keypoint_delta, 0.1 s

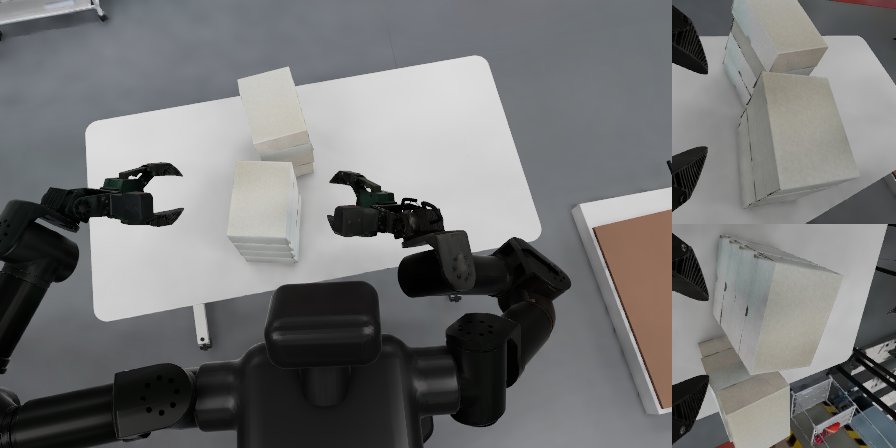R -28 1019 372, -63 66 42, 8 -48 87, 70. L -344 1019 390, 52 77 38, -4 47 -88, 69. Camera 1320, -1 95 30, 100 1 0

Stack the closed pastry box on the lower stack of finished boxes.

done
